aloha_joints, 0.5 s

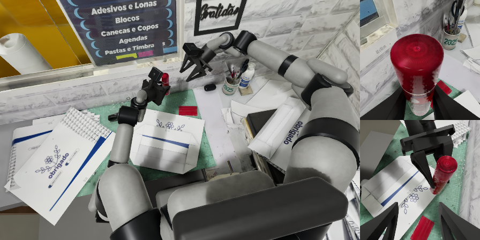R joints -57 41 -54 -80 32 -1 -76, 487 -57 353, -20 76 -62, 97 26 0, 48. L joints 3 27 -13 -129 6 42 -38, 508 24 279, 53 -73 -43, -81 -58 -2, 29. Camera 23 81 953, 42 -10 -90, -24 -97 0
[0.044, 0.470, -0.225, -2.248, 0.102, 0.729, -0.660, 0.33, -1.003, 0.719, -0.944, -1.404, 0.555, -0.026, -1.319, 0.53]

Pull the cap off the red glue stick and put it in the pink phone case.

[0.065, 0.521, -0.229, -2.267, 0.117, 0.670, -0.729, 0.17, -0.996, 0.677, -0.919, -1.364, 0.555, -0.044, -1.354, 0.54]
